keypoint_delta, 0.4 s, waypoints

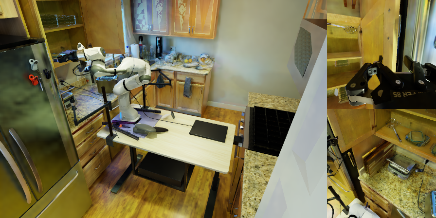R -765 398 1394, -99 14 -5, 5 0 -100, 54. Camera 1090, 0 50 86, 100 0 0

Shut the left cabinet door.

R484500488500501504500499495
